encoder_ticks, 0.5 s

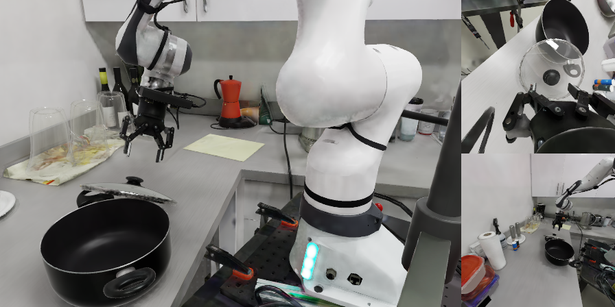R joints -22 21 10 -121 27 123 -4, 509 -11 151, -17 50 -85, 47 80 37, 79. Camera -123 498 491, 52 -76 -38, -82 -57 0
1801,2289,2162,670,2353,3447,1998,79

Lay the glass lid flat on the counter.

1799,2282,2167,673,2375,3435,1977,79
